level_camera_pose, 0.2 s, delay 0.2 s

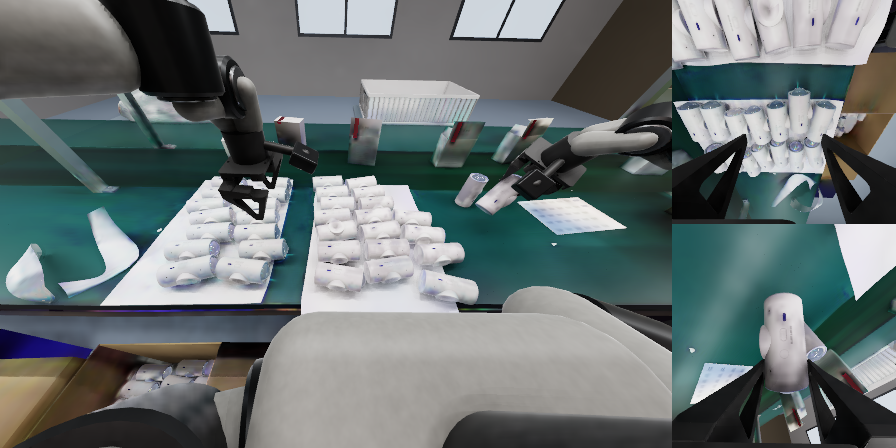R 433 256 383, -1 91 42, -65 -32 69, 48. L -137 237 293, -1 100 3, -1 3 -100, 89. Base. Camera 390, 1 72 69, 100 -2 0
R608564346499591542435468569048 L466559323499600503499503400089 B500500500

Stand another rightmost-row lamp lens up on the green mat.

R618567346507582557420471552005 L466559323498600503499503400089
